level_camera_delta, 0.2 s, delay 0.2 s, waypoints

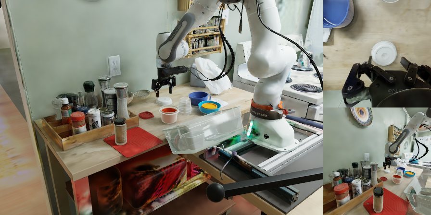R 13 528 1420, 0 100 0, -82 0 -58, 87. Camera 572, 0 39 92, 100 0 0

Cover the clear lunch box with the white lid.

R500515500
